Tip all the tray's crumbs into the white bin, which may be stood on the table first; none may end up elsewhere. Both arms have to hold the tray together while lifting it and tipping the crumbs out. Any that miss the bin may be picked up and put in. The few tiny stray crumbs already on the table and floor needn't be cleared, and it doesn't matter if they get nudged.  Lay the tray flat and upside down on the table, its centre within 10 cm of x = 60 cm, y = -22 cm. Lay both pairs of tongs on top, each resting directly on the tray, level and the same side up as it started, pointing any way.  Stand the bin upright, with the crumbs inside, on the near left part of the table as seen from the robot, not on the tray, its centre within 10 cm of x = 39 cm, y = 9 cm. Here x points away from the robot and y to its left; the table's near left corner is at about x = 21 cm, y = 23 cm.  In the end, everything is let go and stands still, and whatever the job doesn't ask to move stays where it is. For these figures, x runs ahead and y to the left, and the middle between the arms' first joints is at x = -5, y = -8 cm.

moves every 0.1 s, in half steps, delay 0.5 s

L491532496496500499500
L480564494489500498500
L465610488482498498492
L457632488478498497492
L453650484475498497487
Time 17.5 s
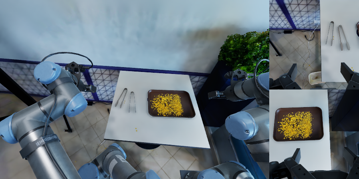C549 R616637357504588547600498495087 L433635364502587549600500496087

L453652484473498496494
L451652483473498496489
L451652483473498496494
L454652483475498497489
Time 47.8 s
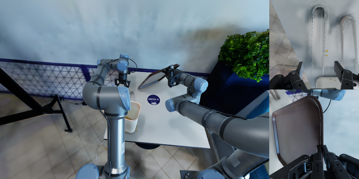C549 R554650430449534579484406530007 L472716433490592463597500474066

R513520477495498497522 L492560455
R519530465493500495512 L491562460500502500500
R527544453492502494520 L492560470
R528552452490502493511 L493556475
R534568441488504492521 L492552480
R540584431487504491511 L493554478
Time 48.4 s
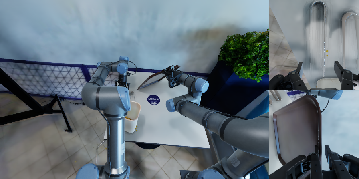C549 R555652429448535578483406530019 L471722429491593464596500474066

R544600421485504490510 L495534487500500500460
R545608424486502488500 L497518493500500500460
R542616429486502488500 L499504497500500500460
R538622434488502489500 L499502497500500500460
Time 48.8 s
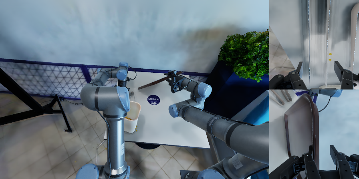C549 R560661420451542577480409536040 L470732424490593464596500473066

R534630441485504490500 L499502497499500502468
R532636447485504490500 L498500499499500502475
R526638455485502490500 L498500499500500500486
R523640460487502491500 L501502498498500499487
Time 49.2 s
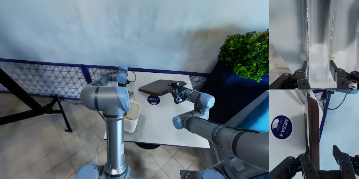C549 R568680406455551573474414545049 L470735423490593465596500473032

R518622471488502492500 L501502498498500499487
R514604476488502492500 L500500500500500500487
R511588481490500493500
R510586482490500493500
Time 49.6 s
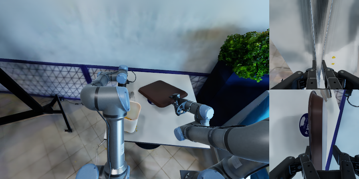C549 R574704395460560569470420553049 L470735422490593464596500473013

R509568487493500495500
R507550490495500497500
R512524479
R517512468
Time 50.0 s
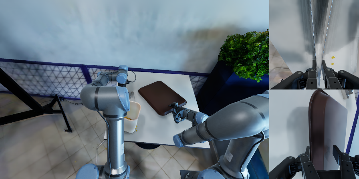C549 R577724391464567565467426558049 L470736422490593464596500473013

R522494462
R519486465
R516454470
R513430475
